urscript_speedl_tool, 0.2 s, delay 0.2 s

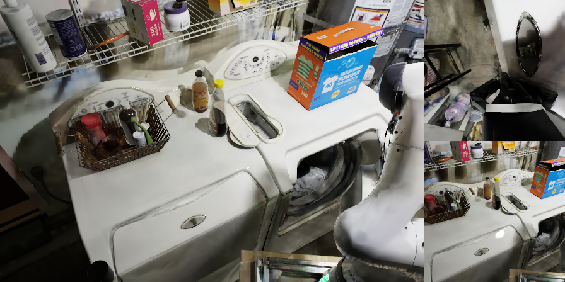R 757 945 649, 1 100 0, -82 1 58, 0. Camera 850, -1 73 68, 100 1 0

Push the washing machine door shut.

speedl(in_tool([0.036, 0.180, 0.001, 0.01, -0.01, 0.02]), a=5)
rq_move(255)
